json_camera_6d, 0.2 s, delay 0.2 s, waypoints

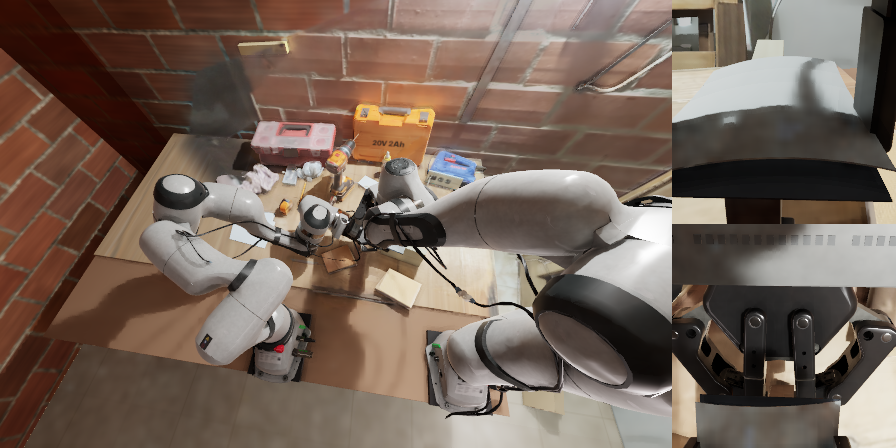R 166 45 893, 5 51 86, 39 -80 45, 63. L 188 86 956, 88 46 4, -40 80 -44, 20. Camera 929, -7 -51 -86
{"right": {"position": [0.166, 0.045, 0.893], "rotation": [-0.920, -0.311, 0.237, 0.388, -0.804, 0.450], "gripper": 0.063}, "left": {"position": [0.188, 0.086, 0.956], "rotation": [0.238, -0.370, -0.898, -0.401, 0.804, -0.438], "gripper": 0.020}}

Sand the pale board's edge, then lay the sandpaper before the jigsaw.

{"right": {"position": [0.164, 0.043, 0.901], "rotation": [-0.912, -0.315, 0.262, 0.404, -0.797, 0.449], "gripper": 0.022}, "left": {"position": [0.187, 0.090, 0.960], "rotation": [0.245, -0.371, -0.896, -0.406, 0.800, -0.442], "gripper": 0.000}}
